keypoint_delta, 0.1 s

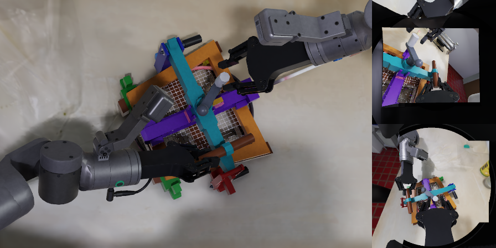R 193 654 246, -71 70 -12, -18 -2 98, 32. L 177 717 118, 95 28 16, 31 -69 -65, 17. Camera 848, 18 96 23, 98 -18 0

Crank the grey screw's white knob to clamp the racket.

R498507500501500496499500505 L500500500495510509505490490
